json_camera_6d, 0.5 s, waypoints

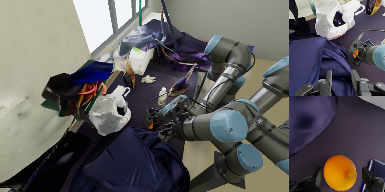R 49 204 966, -32 40 86, -12 -92 38, 78. L 80 149 587, -42 23 88, 71 -52 48, 41. Camera 887, 0 -67 -74
{"right": {"position": [0.049, 0.204, 0.966], "rotation": [-0.939, -0.017, -0.343, -0.123, -0.916, 0.382], "gripper": 0.078}, "left": {"position": [0.080, 0.149, 0.587], "rotation": [-0.570, -0.820, -0.056, 0.705, -0.523, 0.479], "gripper": 0.041}}

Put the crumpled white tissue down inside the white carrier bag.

{"right": {"position": [0.042, 0.117, 0.967], "rotation": [-0.942, -0.057, -0.332, -0.106, -0.885, 0.453], "gripper": 0.087}, "left": {"position": [0.080, 0.149, 0.587], "rotation": [-0.570, -0.820, -0.055, 0.705, -0.523, 0.479], "gripper": 0.042}}
